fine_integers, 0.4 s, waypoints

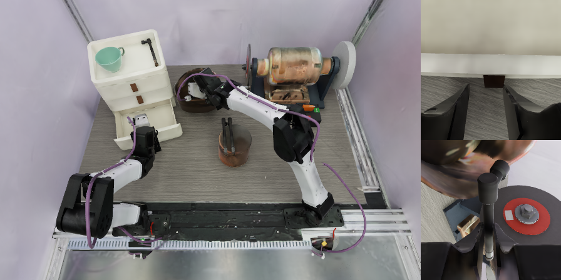R 485 -32 154, 77 -8 -64, 63 -4 77, 11. L 316 295 44, 80 22 -56, 25 -97 -2, 37. Camera -175 30 909, 49 2 -87, -4 -100 -4
48453,-3186,15401,17477,16089,7398,1098,31559,29540,4371,-26377,-3228,-14027,3743

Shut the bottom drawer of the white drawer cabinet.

49631,-3637,16072,17538,15932,7467,0,37827,30092,5344,-25506,-2778,-16025,3816
